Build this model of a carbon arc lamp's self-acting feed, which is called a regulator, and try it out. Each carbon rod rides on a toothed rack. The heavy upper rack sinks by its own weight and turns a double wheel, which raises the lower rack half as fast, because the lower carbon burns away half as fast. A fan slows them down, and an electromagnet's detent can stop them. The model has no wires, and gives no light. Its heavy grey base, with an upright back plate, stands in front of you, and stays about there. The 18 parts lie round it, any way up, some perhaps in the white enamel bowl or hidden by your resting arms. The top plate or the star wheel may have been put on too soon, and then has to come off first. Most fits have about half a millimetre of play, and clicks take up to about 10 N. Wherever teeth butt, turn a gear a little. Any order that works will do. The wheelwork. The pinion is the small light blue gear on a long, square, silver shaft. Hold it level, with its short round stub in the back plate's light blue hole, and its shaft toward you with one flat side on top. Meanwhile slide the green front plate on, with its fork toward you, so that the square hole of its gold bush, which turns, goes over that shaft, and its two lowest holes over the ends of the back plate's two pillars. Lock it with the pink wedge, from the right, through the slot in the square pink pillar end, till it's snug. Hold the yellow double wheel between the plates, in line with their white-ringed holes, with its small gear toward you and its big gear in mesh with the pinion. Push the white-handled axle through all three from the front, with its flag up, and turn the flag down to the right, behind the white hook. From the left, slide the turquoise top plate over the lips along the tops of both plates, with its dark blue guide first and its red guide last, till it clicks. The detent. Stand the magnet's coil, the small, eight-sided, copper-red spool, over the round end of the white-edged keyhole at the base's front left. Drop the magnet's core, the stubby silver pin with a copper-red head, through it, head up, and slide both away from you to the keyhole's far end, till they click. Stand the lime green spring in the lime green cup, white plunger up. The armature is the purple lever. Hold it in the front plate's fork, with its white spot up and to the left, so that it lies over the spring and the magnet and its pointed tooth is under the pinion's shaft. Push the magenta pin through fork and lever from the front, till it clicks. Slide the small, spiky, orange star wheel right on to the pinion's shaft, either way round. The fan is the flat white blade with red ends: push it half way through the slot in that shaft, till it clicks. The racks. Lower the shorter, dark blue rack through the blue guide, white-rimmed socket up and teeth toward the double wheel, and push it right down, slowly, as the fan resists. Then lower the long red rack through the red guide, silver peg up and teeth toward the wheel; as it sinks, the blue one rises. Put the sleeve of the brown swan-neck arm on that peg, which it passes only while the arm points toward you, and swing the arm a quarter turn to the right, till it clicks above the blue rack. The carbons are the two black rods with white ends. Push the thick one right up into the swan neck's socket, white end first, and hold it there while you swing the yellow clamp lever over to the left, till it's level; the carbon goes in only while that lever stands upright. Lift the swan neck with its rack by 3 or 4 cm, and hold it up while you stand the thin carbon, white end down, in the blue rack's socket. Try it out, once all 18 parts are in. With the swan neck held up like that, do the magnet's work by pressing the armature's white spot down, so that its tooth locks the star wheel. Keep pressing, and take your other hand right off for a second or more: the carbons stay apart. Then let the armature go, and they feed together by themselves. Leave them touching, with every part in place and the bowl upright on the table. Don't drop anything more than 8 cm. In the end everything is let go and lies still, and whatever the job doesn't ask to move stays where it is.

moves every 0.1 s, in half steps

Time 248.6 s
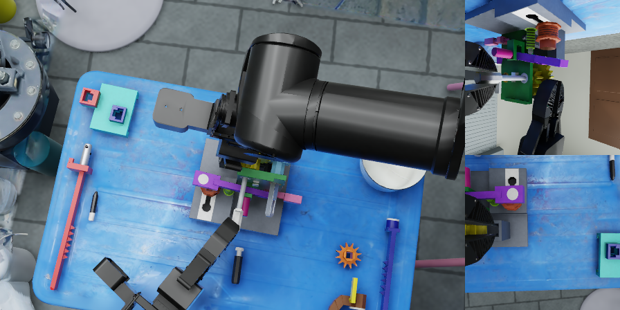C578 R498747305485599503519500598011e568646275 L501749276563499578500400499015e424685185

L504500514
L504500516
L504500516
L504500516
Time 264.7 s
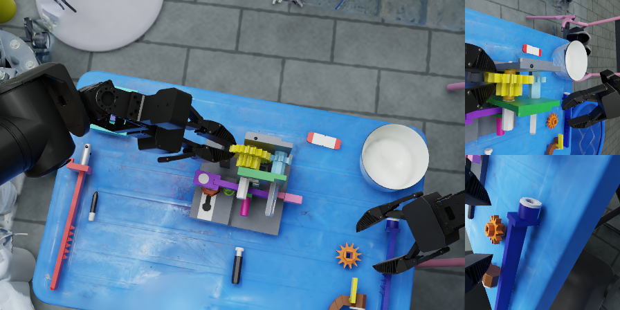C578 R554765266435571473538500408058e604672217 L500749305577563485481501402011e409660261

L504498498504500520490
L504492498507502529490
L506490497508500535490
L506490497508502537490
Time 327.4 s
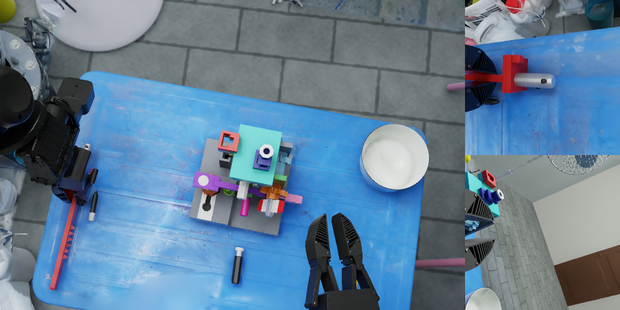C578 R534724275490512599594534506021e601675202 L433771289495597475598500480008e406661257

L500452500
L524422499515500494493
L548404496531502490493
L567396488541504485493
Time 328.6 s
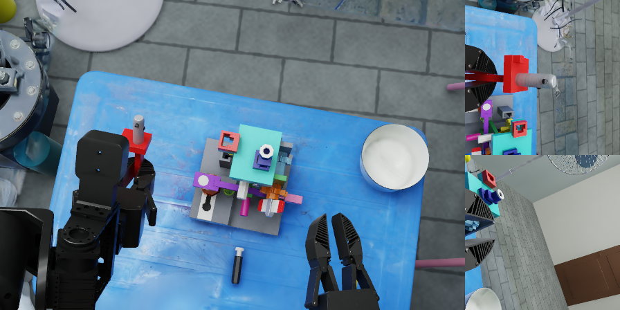C578 R534724275490512599594534506021e601675202 L471711293515576564598499478008e381656229

L598412531553500486493
L595416539553500488493
L593416541553500490493e578582497
L581432539547498490493e578572493
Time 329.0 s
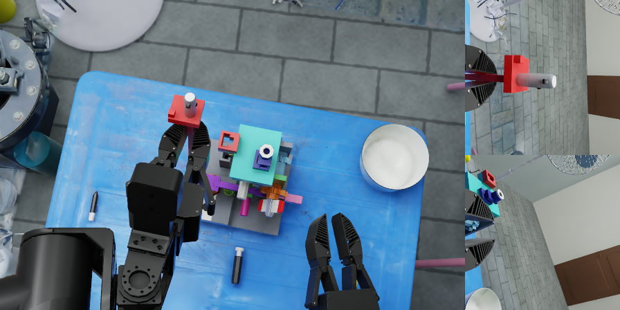C578 R534724275490512599594534506021e601675202 L490691302519542589598500479008e394670229

L570446534541496491493
L545488521524498495493
L525526507508500499493
L506524503
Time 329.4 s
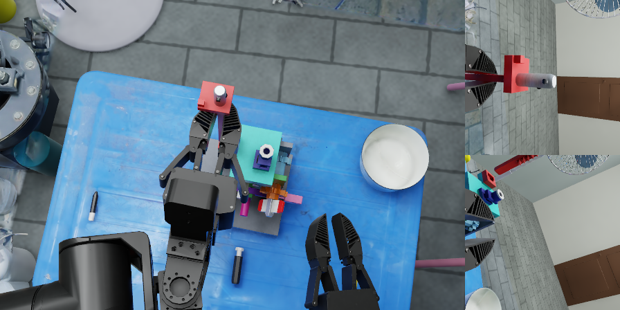C578 R534724275490512599594534506021e601675202 L497689306518527595598501481008e402677229

L506510497e505508487
Le503506490
hold
hold
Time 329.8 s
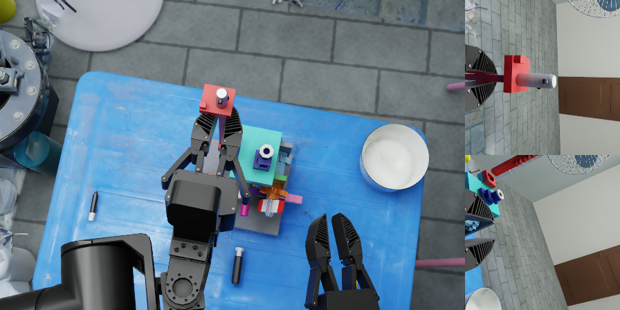C578 R534724275490512599594534506021e601675202 L498690306518527595598501481008e403678227

hold
hold
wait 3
L500502500502502498493
L500504500
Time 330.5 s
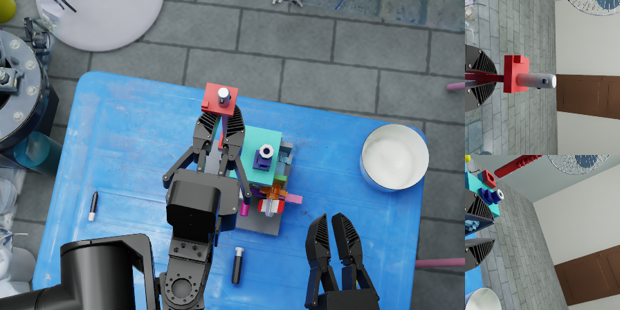C578 R534724275490512599594534506021e601675202 L498689306520526595598500480008e403678227

L496516500
L498518500
L498518498
L498518498
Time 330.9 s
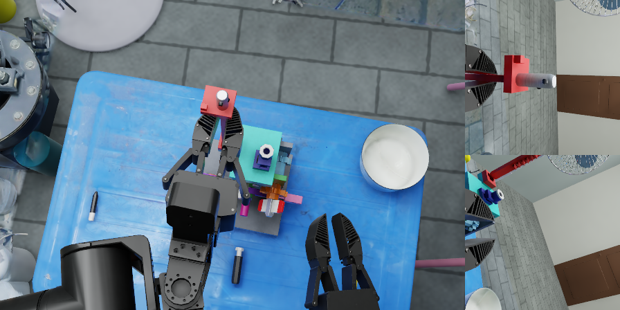C578 R534724275490512599594534506021e601675202 L498692306519526595598500480008e403678226

L498520500
L498520500e502506484
L500516498e502504484
L500512500
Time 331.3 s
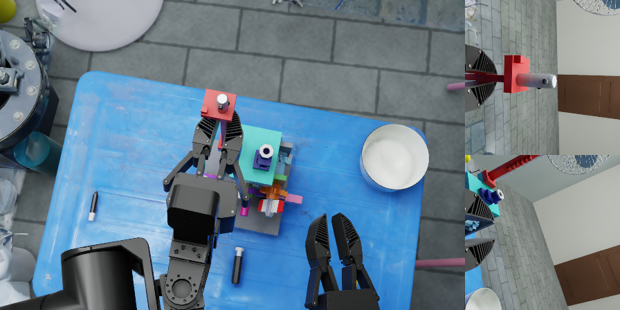C578 R534724275490512599594534506021e601675202 L498695306520526595598500480008e403679224

L498508500
L498508500
L500510500
L500514500
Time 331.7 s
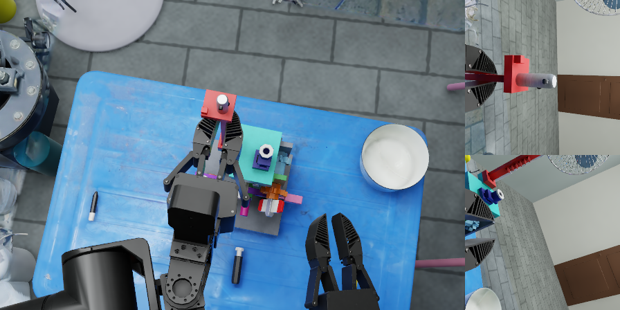C578 R534724275490512599594534506021e601675202 L498696306519526595598500480008e403679224

L500518500
L500518500
L500518498
L500518498
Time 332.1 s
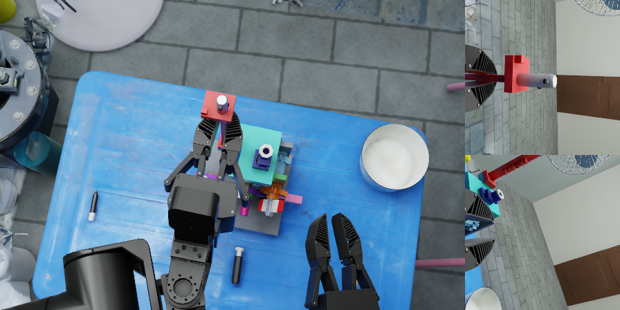C578 R534724275490512599594534506021e601675202 L498697307519525595598499480008e404679223

L500520498
L500518498
L500520498
L500520498
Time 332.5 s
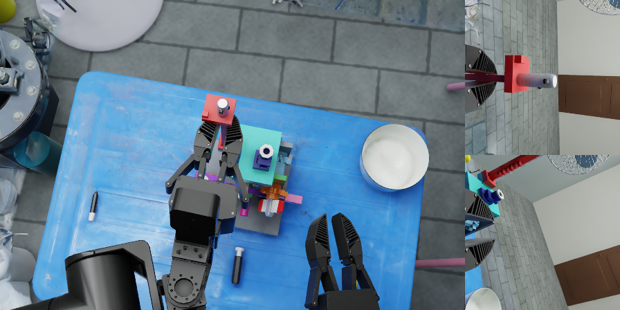C578 R534724275490512599594534506021e601675202 L498701306519526595598500480008e404680223

L500518498
L500518498
L500520498
L500520498
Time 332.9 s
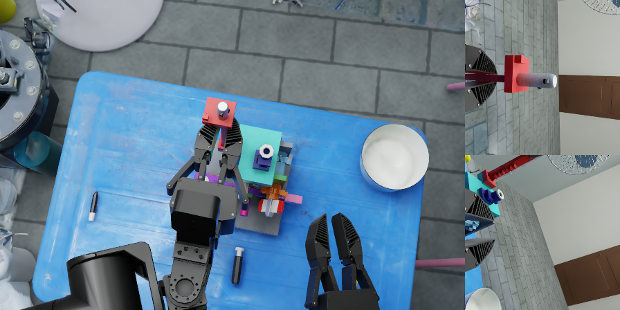C578 R534724275490512599594534506021e601675202 L498704306519526595598500480008e404680222

L500518498
L500518498
L500518498
L500518498
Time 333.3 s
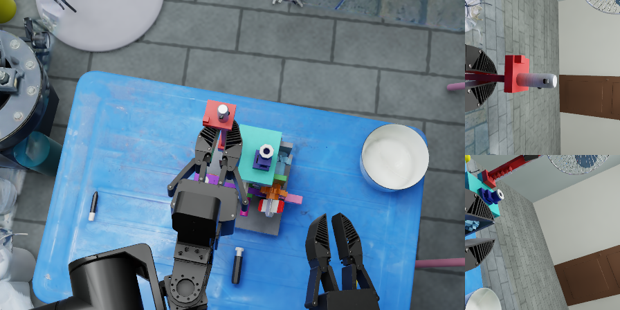C578 R534724275490512599594534506021e601675202 L498707306519526595598500480008e405680221

L500514498
L500516498
L500518498
L500518498
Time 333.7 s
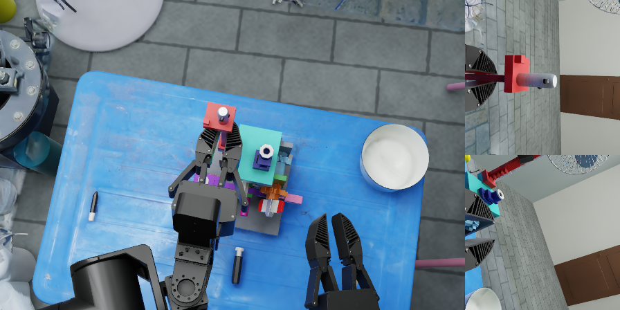C578 R534724275490512599594534506021e601675202 L498709306519526595598500480008e406681221

L500518498
L500518498
L500518498
L500518498
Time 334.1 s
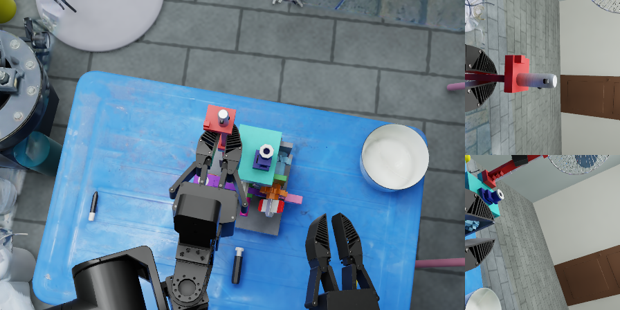C578 R534724275490512599594534506021e601675202 L498713306519526595598500480008e406681220

L500518498
L500518498
L500518498
L500518498
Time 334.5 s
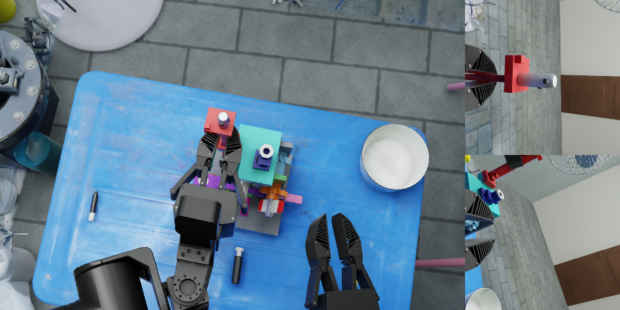C578 R534724275490512599594534506021e601675202 L498716307519526595598500480008e407682220

L498518498
L498514498
L500514498e505504487
L500518498e506504485
